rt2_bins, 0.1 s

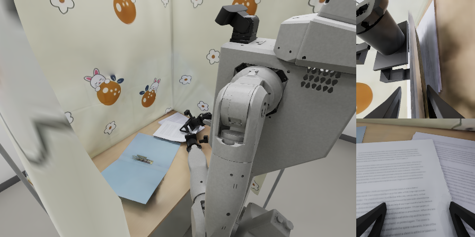R 473 -207 41, 80 13 -59, 13 -99 -4, 88. L 368 -123 63, 64 -73 -23, -28 6 -96, 35. Camera -117 661 830, 49 -66 -56, -80 -60 0

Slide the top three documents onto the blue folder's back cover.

0 128 129 130 128 128 128 1 128 128 128 127 129 129 152
